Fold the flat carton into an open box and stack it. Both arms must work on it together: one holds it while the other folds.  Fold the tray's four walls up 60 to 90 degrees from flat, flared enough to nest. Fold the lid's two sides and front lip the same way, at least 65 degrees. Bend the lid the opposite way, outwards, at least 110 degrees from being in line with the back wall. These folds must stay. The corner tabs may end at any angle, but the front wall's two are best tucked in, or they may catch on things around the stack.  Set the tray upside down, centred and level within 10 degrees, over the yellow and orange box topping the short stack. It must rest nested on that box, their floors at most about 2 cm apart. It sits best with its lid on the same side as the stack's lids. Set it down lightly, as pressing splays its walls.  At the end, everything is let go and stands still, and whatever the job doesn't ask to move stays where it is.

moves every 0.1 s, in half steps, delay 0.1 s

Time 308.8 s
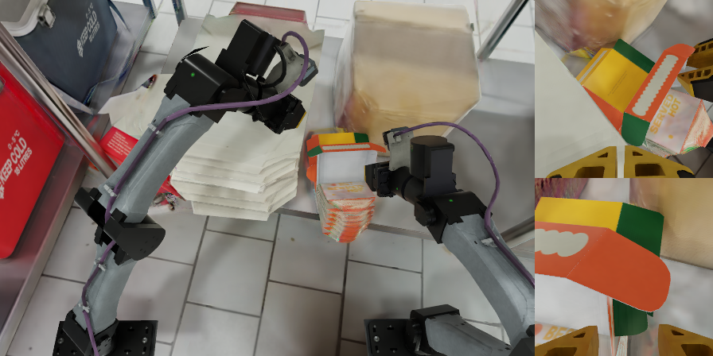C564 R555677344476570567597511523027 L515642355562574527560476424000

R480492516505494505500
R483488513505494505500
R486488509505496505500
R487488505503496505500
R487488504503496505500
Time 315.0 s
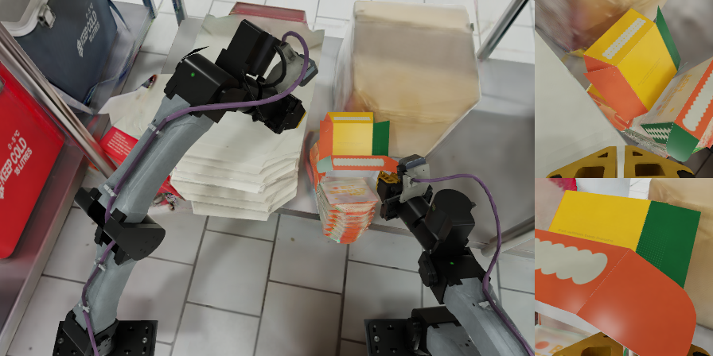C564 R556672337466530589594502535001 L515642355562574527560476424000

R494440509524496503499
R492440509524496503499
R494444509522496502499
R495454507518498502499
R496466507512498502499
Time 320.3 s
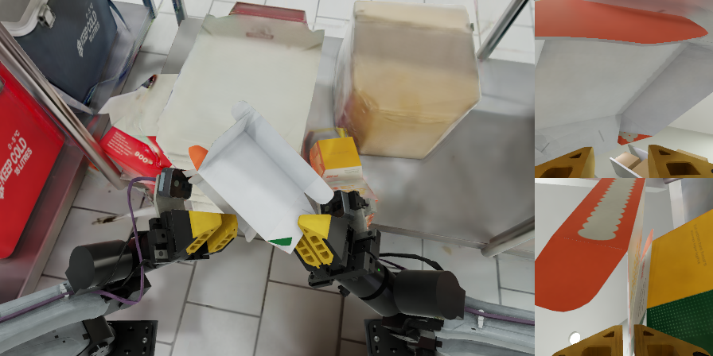C564 R507604287431438537432573495001 L481608294581443514447419474025

hold
hold
R498504500 L502504500
R498504500 L502504500
R498504500 L502504500
R498504500
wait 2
R502500500491492484499 L503506496
R504500501484484470499 L504510493
R505494503473472454499 L507518487
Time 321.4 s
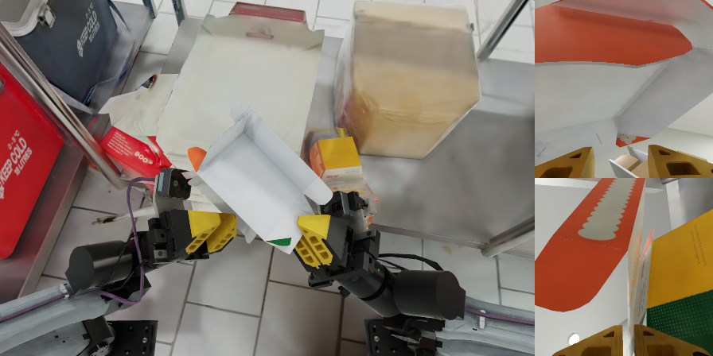C564 R508604287428442538435575491001 L482608294581443513447419475025

R500494500465462440499 L507522483
R484518499463456421499 L506526481502496502500
R471548494462450407499 L504528480503494507500
R469566490452444405499 L504530480502494509500
R468578487442440405499 L502528478502492509500
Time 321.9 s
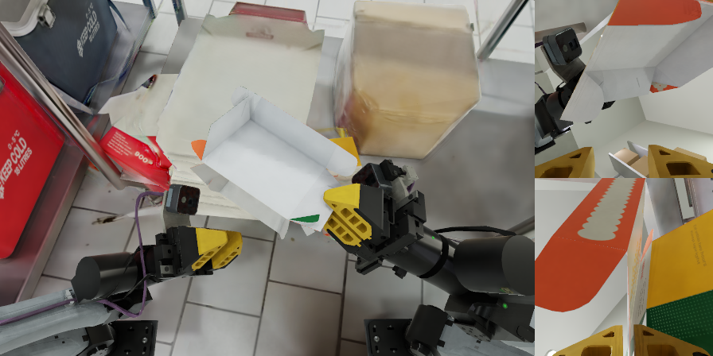C564 R513589291410470531462589474001 L483614289583445512448418478025

R473580480434440413499 L504534478502492513500
R485572473432444423499 L506542481501492516500
R497562465441452437499 L507546485500492520500
R508550461452458445499 L507550487500492522500
R512546462462466456499 L504556489499492526500
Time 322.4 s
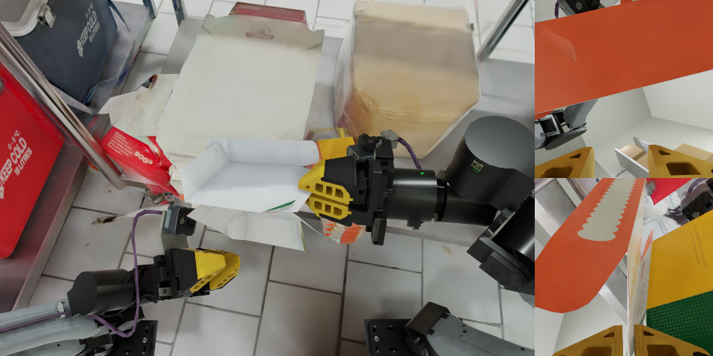C564 R506594295402519509510581442001 L483619282585449512452415477025

R516532462470470465499 L500562488498492530500
R517528465478478475499 L494564491497494534500
R516522471483482482499 L489568492497494536500
R515520475486488487499 L484572497496494542500
R515512478489490492499 L482580500495496546500
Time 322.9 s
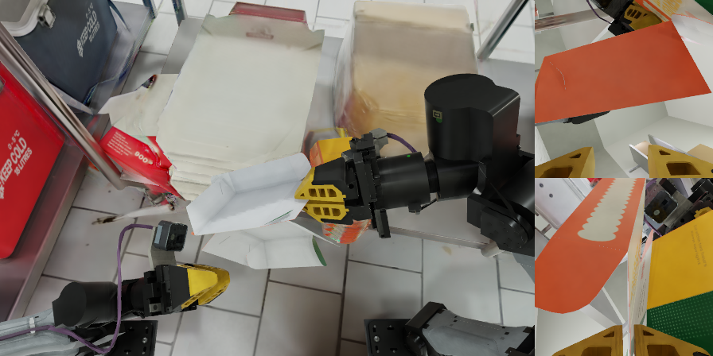C564 R506597293406534496528571436001 L478625278590459514463410478025

R512508482493492496499 L479578504495496548500
R511504484494494499499 L478580508492498549500
R509502487496494499499 L495572505493500544500
R506500491 L506556499495504534500
R504498493 L511536494499508524500
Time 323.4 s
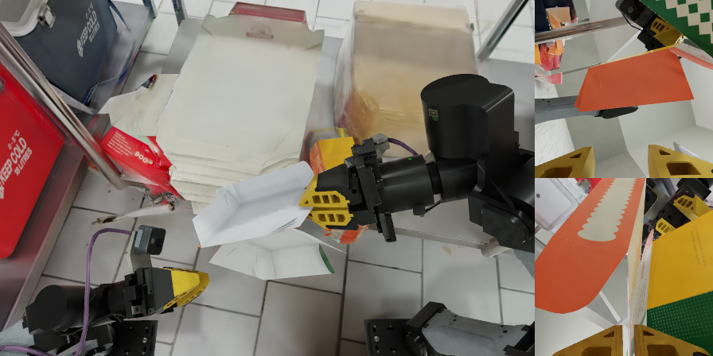C564 R508598291407535492532569434001 L473634280595477520480404481025

L506512491504506513500
L502498490505506507500
L500490492505506503500
L500486492506504501500
L497482493506502499500
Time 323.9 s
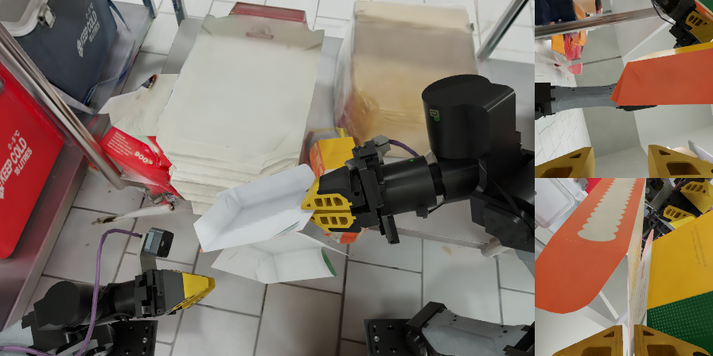C564 R508598291407535491532568435001 L474637280597483517486403482025

L499488496
L498494498
hold
hold
hold
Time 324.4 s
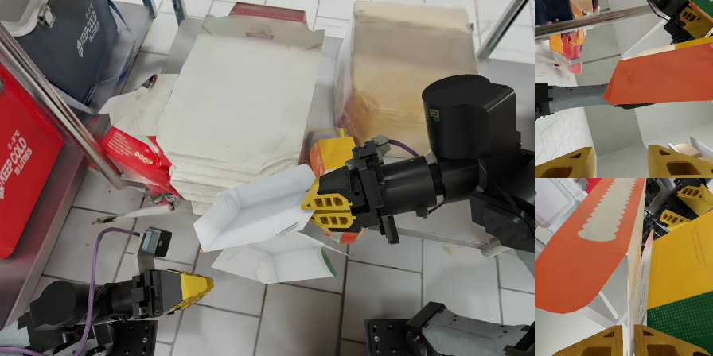C564 R508598291407535491532568435001 L474636279597483517486403480025

hold
R496502491514492501499 L473458480527506489500
R492506480526484501499 L445418460555512480500
R487516463551466502499 L424390452578504475500
R482526447571454504499 L417382445590498477500
R485538440585446505499 L442420454585492493500
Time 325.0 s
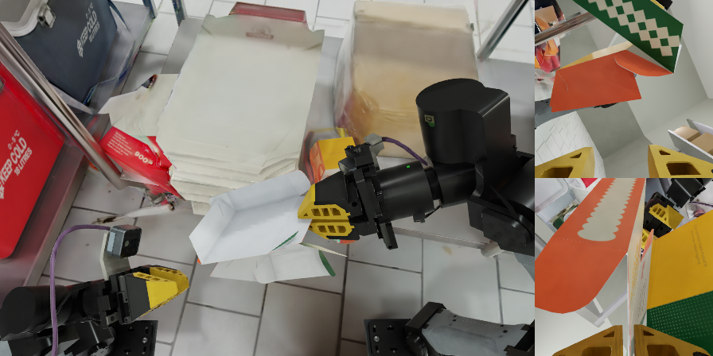C564 R506598286408535484538579453001 L462618273593464509473418450025

R487548440591444504499 L465456473576486507500
R493552445595444505499 L481476482567484511500
R496558448595444505499 L485476483563484513500
R502566451594442500499 L489474482559484512500
R505572454594442498499 L491472484557482509500
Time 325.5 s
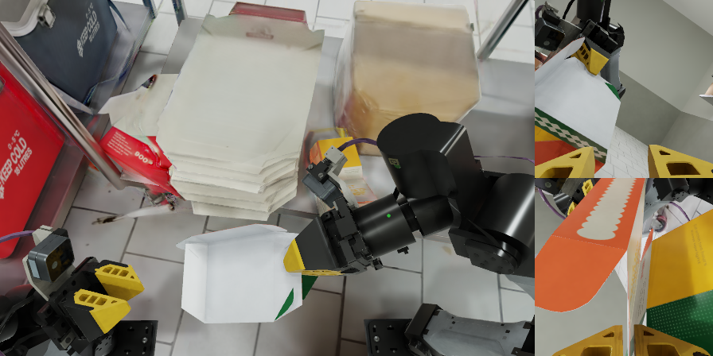C564 R503605272415543470540590516001 L454606266592462504484451414025

R508574459596440497499 L501482496549482510500
R511580465597438495499 L507496514540480512500
R514584472597436493499 L515506529532480515500
R515586478598434491499 L517508536528480514500
R519582487598434491499 L517508536526482513500
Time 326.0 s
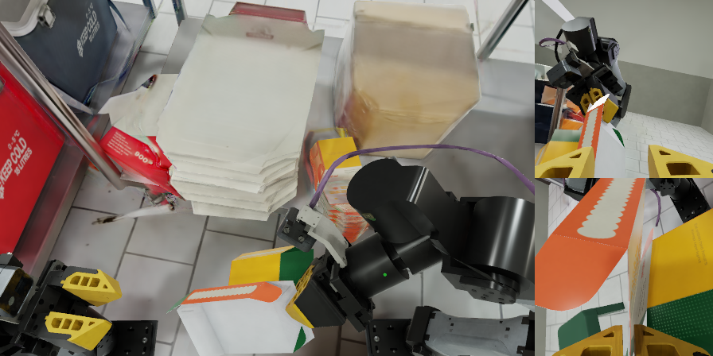C564 R504615261427560466517564575001 L453600262593463502496483402025

R524578495598432491499 L516506534526484511500
R531562510599436495499 L516506534526484511500
R535550521598440499499 L516506534527484509500
R533526539594450509499 L516504534527486509500
R531502549591458516499 L515504536525486509500
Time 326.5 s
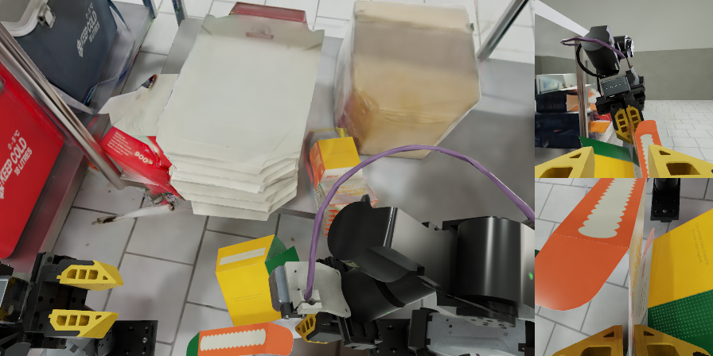C564 R508623260437574478481513597001 L455599263594466502504507400025

R524478552582466529499 L517504536525486509500
R514462552574472537499 L516502534525486507500
R493448546560478547499 L516502534525488507500
R472436539550482555499 L516504534523488509500
R458428526533482558499 L517506536523488509500
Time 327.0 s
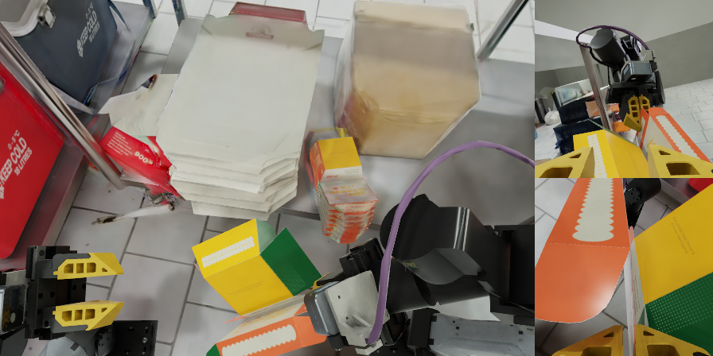C564 R512616267423564494467468589001 L456597264595468501510529405025

R451420513518478561499 L517508536523488509500
R458424494498476553499 L521510537521490508500
R467430479484474542499 L523514539518492510500
R481446464464474526499 L527514540518494510500
R490460457451474511499 L529516536518496512500
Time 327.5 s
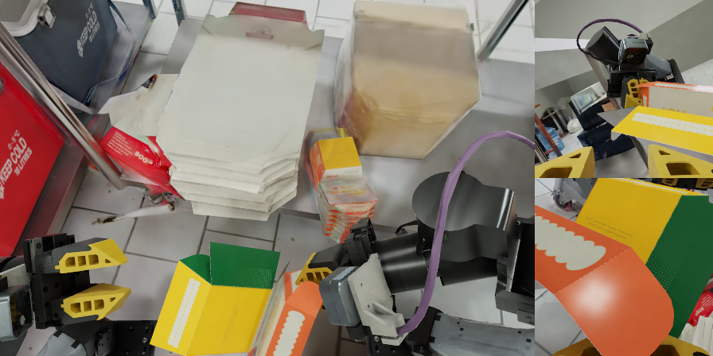C564 R507606268410542485467460585001 L459596267596471499514549414025

R492472458445476497499 L531516531518500512500
R498478461445480491499 L531516529520502510500
R498496467450482484499 L531518529520502510500
R501508474457486481499 L533516527520502510500
R502510482469492484499 L524514521511502508500
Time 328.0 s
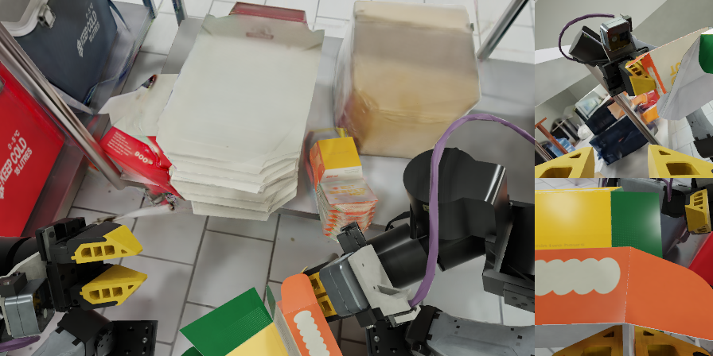C564 R505601263414537464456483588001 L463596269597475492510565425025

R505504485480496490499 L517516518503500507500
R506502489485498493499 L511520516495498505500
R504504493489498494499 L511520516491498506500
R503504495491498494499 L511520518487498505500
R503504495491500494499 L511520518487498505500
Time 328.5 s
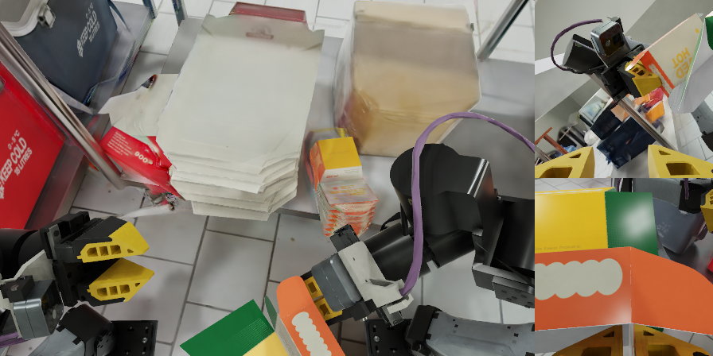C564 R505601262416537461454489588001 L464596269597477490509570429025

R500506498493500495499 L509516518487498504500
R500506500495500495499 L507514516489498504500
R500504500 L505512513491498502500
L504510511494498501500
L502506509
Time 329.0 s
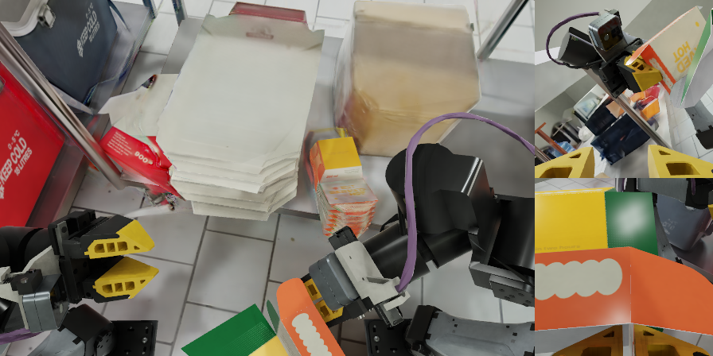C564 R506602261417538459454494588001 L465598270597478490508568427025

L502506509
L501502506
hold
hold
L498496500
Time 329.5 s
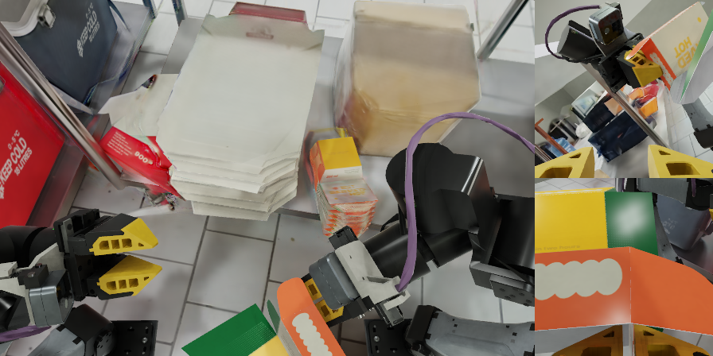C564 R506602261417538459454494589001 L466599271597478491508566425025

L498496500
L498496498
L498496498
L498496498
hold
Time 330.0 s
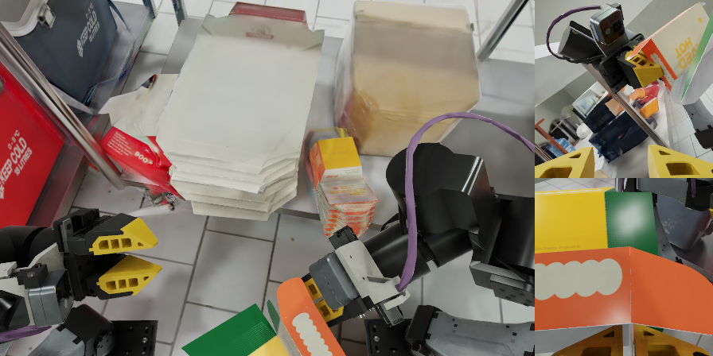C564 R506602261417538459454494589001 L465598271597478491508566425025

hold
hold
L514502491504510503500
L528506483509518504500
L547510471517532505500
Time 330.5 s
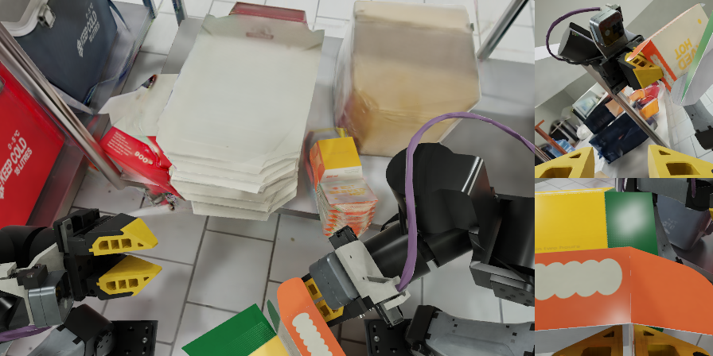C564 R506602261417538459454494589001 L467599270597479488505566425025

L559510459525540505500
L560506443532546502500
L555502429539550498500
L538500432536544495500
L524498440532538492500
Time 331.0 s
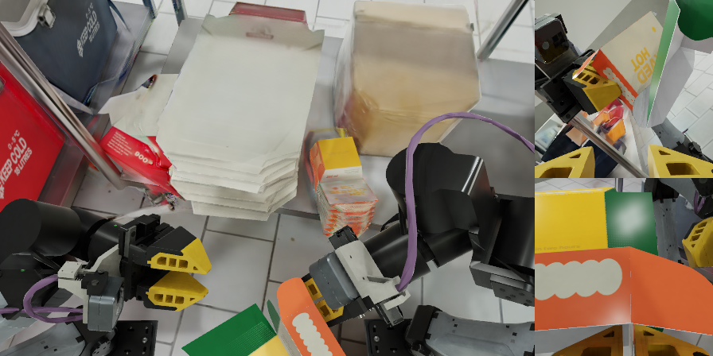C564 R506602261417538459454494589001 L480605264591486460482573434025

L506494458524524493500
L492484468518516491500
L485478475516512493500
L486478477511510494500
L486478477511510494500
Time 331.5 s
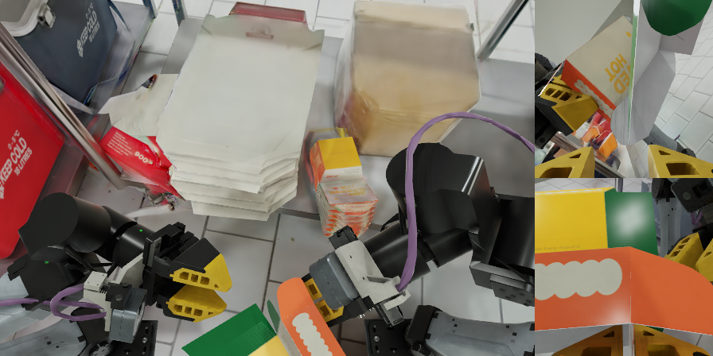C564 R506602261417538459454494589001 L483606261588488454479577440025

L486484479509510498500
L489488484506508499500
L492494488502506500500
L495502493
L496502497
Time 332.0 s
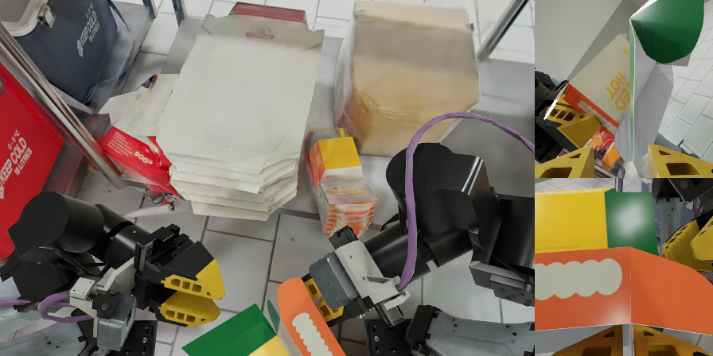C564 R506602261417538459454494589001 L481604259586488450479580444025

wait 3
L502502502
hold
L502502502
hold
hold
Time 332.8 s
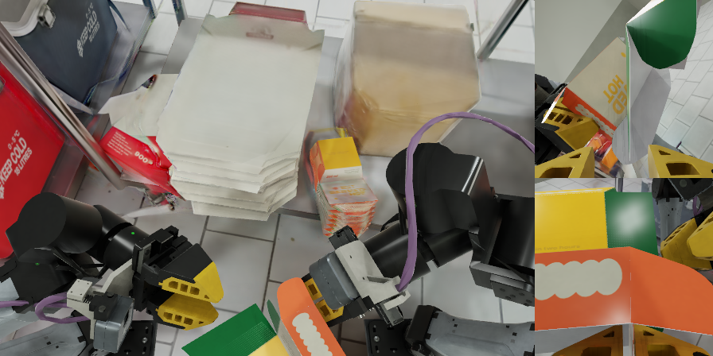C564 R506602261417538459454494589001 L481604259585488449478580444025

hold
L507504495
L512504490
L522502482498498500500
L529502485498494498500
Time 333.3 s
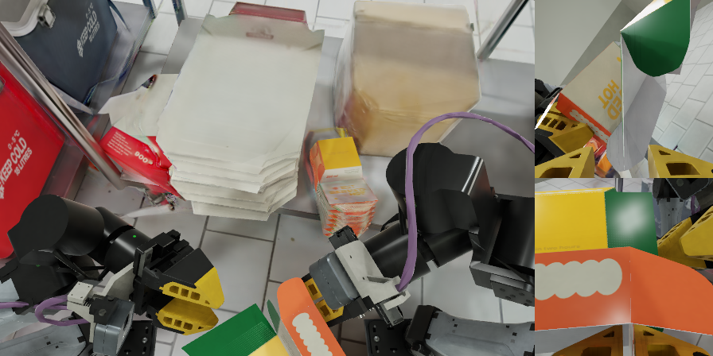C564 R506602261417538459454494589001 L481605256584488446475579444025

L529500498499490496500
L531498506501488496500
L533500511500488498500
L533500509500488498500
L531496508503488496500
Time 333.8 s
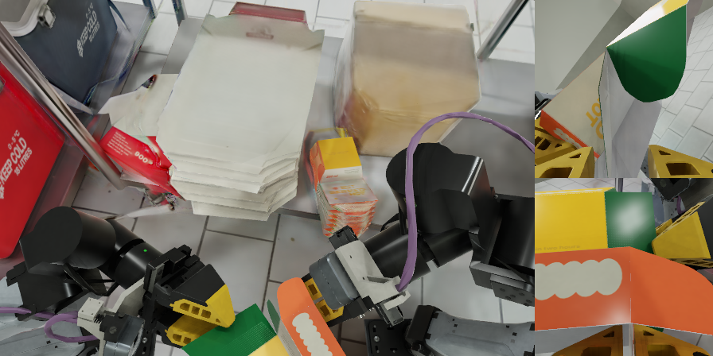C564 R506602261417538459454494589001 L484605252583488446474578442025

L525492509503490496500
L523490509503490495500
L525488507503490495500
L521486506503492495500
L518486510505492495500
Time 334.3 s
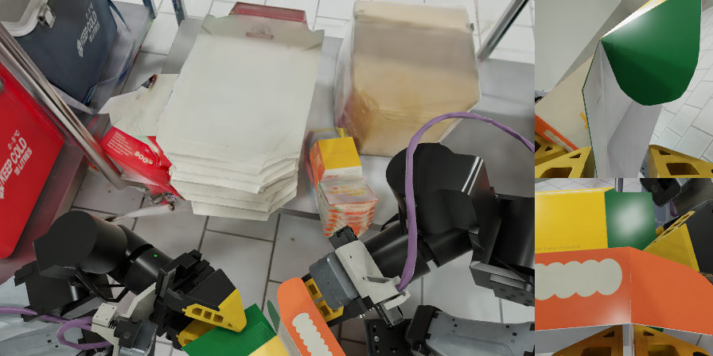C564 R506602261417538459454494589001 L487606251584488447474577442025

L514486511505490495500
L512488511505490495500
L510490510503492495500
L510488510503492495500
L509488508503494495500
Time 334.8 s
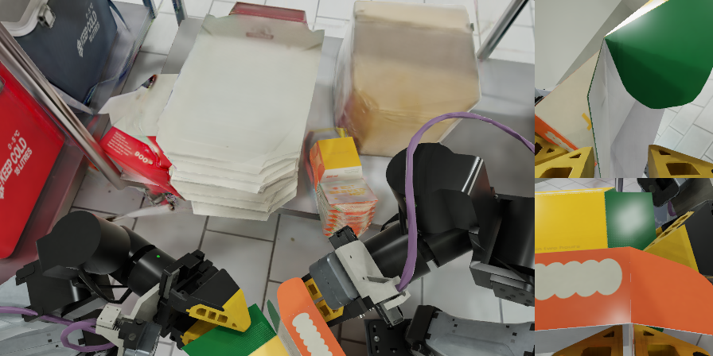C564 R506602261417538459454494589001 L488605252585488449476577442025

L507490505503496495500
L504494503
hold
hold
L498496500
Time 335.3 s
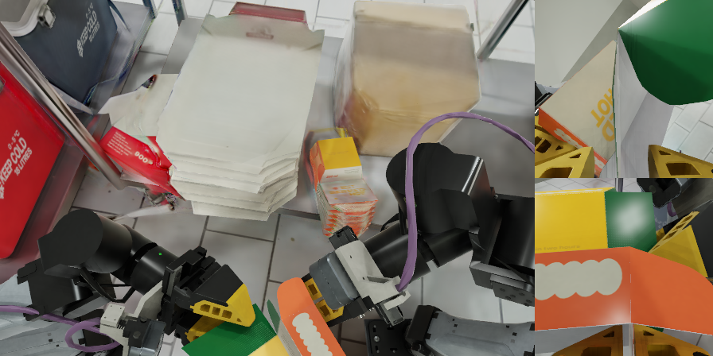C564 R506602261417538459454494589001 L489605253586488450478578442025

L498496500
hold
hold
hold
hold
hold
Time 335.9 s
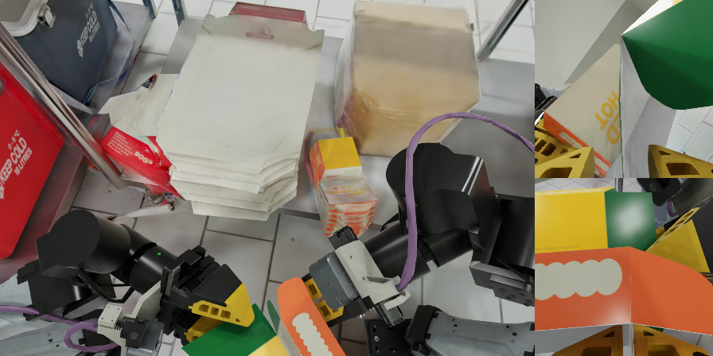C564 R506602261417538459454494589001 L489604253586486450479579443025

hold
L500504498
L500504498500500502495
L500504498500500502495
L500504500500500502494
L500504500500500502494
L500504500500500502494
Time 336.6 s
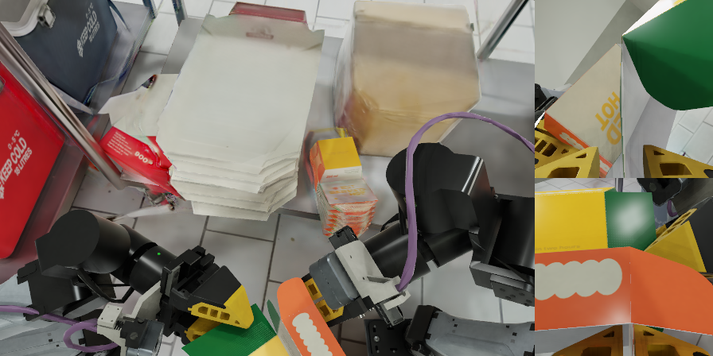C564 R506602261417538459454494589001 L489604253586486450479579443017

L500504500500500502494
L500504500500500502495
L500504500500500502495
L500504500500500502495
L500504500500500502495
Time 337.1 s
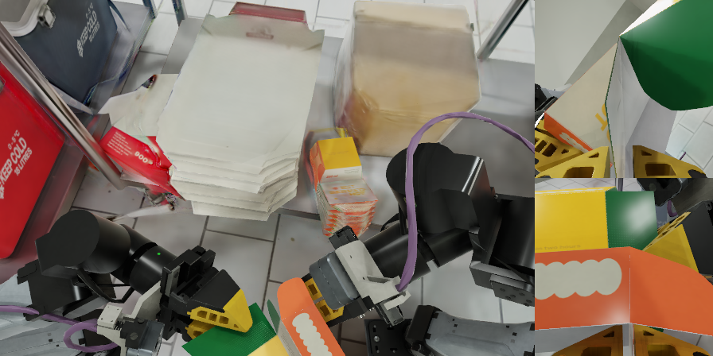C564 R506602261417538459454494589001 L489604253586487450479579443004

hold
hold
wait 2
L500500502493494496500
L500500500487490491500
L500502500480484486500
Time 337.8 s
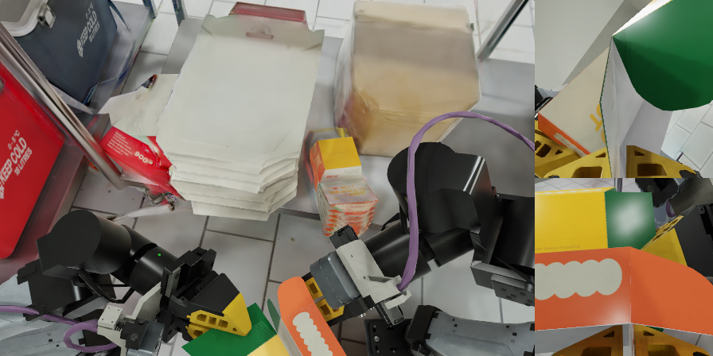C564 R506602261417537460454494589001 L489604252586486451480579442002

L500502500475480483500
L500502500469476482500
L500502500465474479500
L502500500462472476500
R496500501 L502500502460472474500
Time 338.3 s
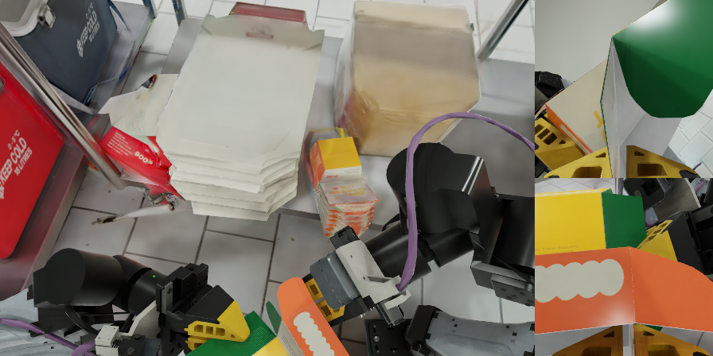C564 R506602261417538459454495589001 L490606250589469467499571429002

R495498503 L501500504458470473500
R495498505 L499500504456470473500
R495500507 L499500506458470473500
R495500505 L499500506458470473500
R495500505 L496496507463472472500
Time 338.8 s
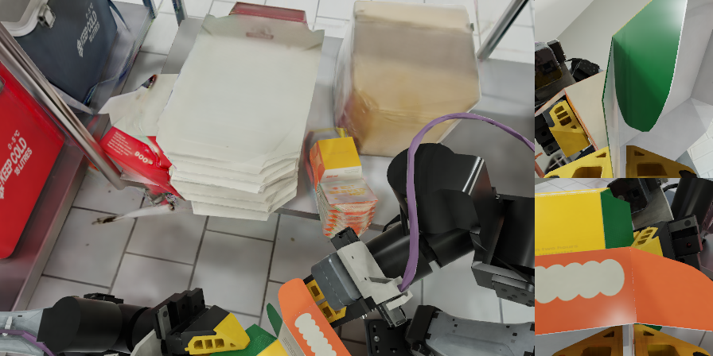C564 R506602261417538459454495588001 L491605249587451494523551417001

R495500505 L496496507467474473500
R495500505 L493496507473478474500
R495500505 L493500505476480479500
R493502505 L493502507485486485500
R493504505 L495504507489492492500
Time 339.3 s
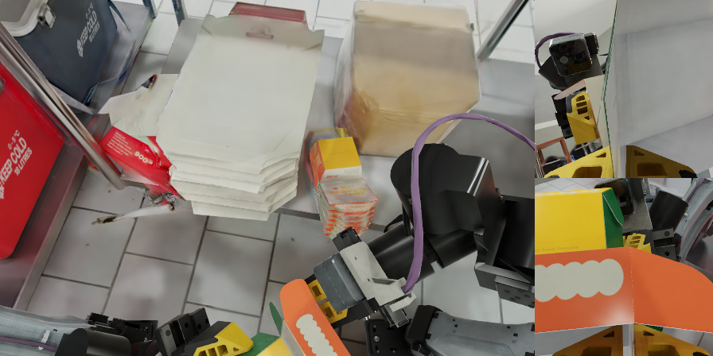C564 R506601261416537459454493588001 L492604248579441514540533415002

R495506505 L497506505495496497500
R498508502 L500510502
R500510500497500495499 L502510498
R502510498497500495499 L502510498
R502508498 L502510498
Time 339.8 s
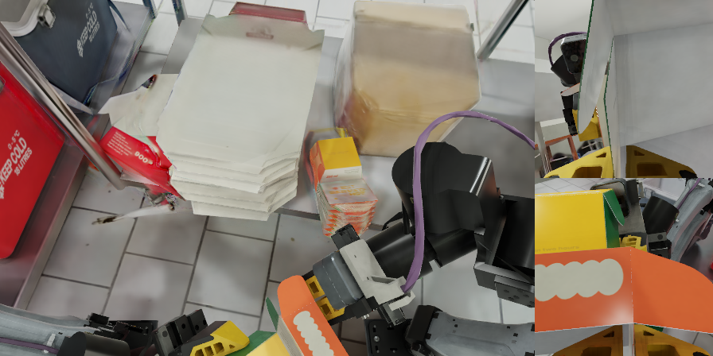C564 R505601262416536460455492589001 L491604249578440517542531415002

R500508498 L503506496
R502506498 L503504496
R502504498 L502504498
R502504498 L502504498
R502504498 L502504498
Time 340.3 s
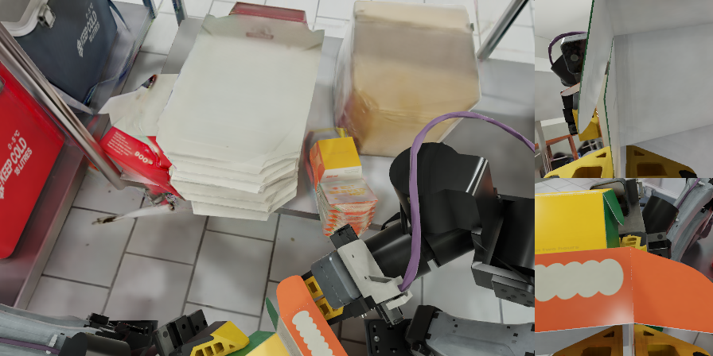C564 R505601262416537460455492589001 L491604249578440517542530415002

R502504498 L502504498
hold
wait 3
L500500500500500500520
L500500500500500500520
L500500500500500500512
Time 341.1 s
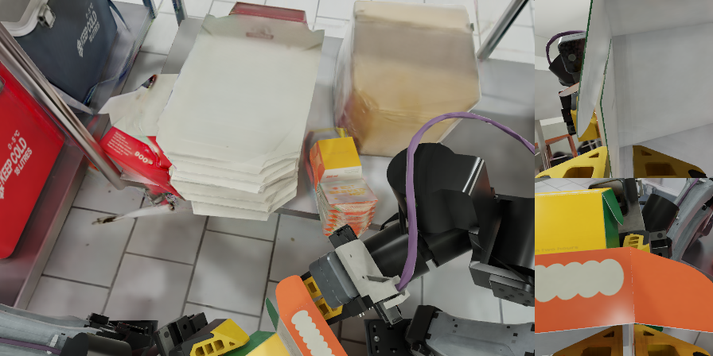C564 R505603262416538460455494589001 L492605249578440517542531415020

R505494497
R507492495 L498496500
R507492495 L498496500
R507492495 L490502500
R507492495 L482508498
R507492495 L468518496
R505492497 L453518493
R505492497 L446514495500500492500
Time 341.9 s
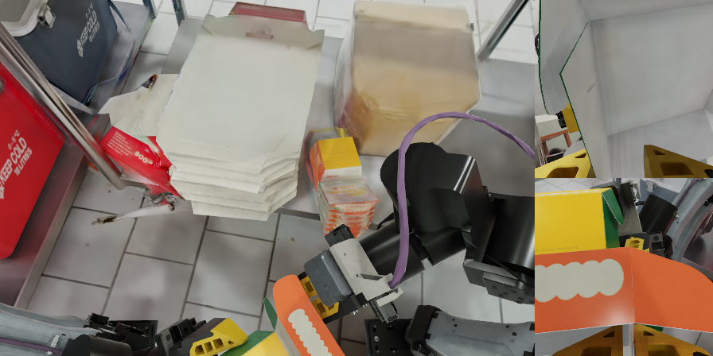C564 R505603262417538460455494589001 L490610247581443515539533414020

R505492497 L443510499500498490500
R505492505500504502499 L454500507494496489500
R503494515500508502499 L463488513490496488500
R504500533498518502499 L471482521478496487500
R504504550496526501499 L476484526468498487500
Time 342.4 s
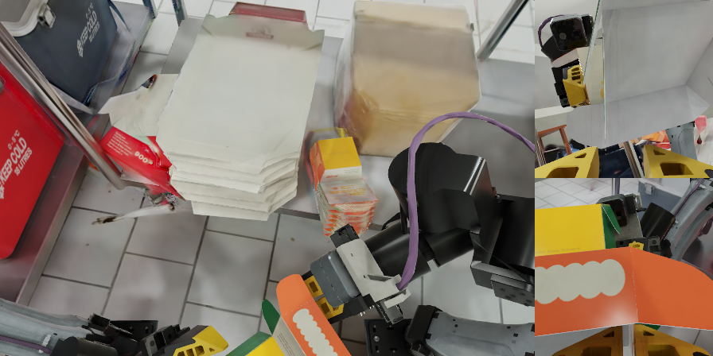C564 R506602263415537462457493590001 L485615247581444516539531413020

R504508562493532503499 L482486529460500486500
R498510569493534503499 L485484534454500485500
R496510573493534503499 L489484533452500484505
R493508576495534505499 L494484531453502482505
R497508577495534505499 L494478531451502480500
